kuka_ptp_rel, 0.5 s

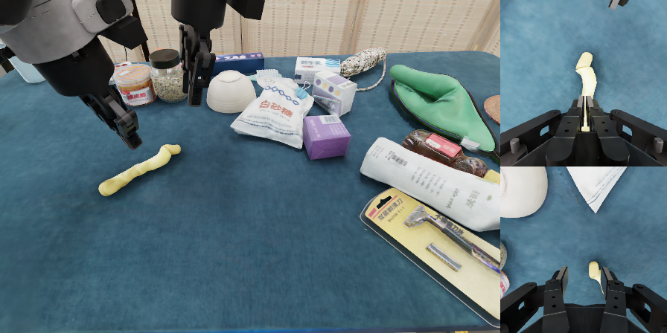R joints 18 26 14 -113 14 139 43, 510 106 109, -11 24 -97, -92 -38 1, 40. L joints -2 3 -7 -157 -22 167 8, 422 195 79, 13 -11 -99, -65 -76 0, 4. Camera 100 -8 344, 70 3 -72, 2 -100 -3

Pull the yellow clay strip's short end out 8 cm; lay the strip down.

R: PTP_REL {A1 0.00, A2 -0.05, A3 0.00, A4 -0.05, A5 -0.03, A6 0.03, A7 0.02}
R: GRIP(39.5)
L: PTP_REL {A1 0.87, A2 -4.55, A3 1.39, A4 -3.66, A5 -2.71, A6 -1.47, A7 5.30}
L: GRIP(40.1)
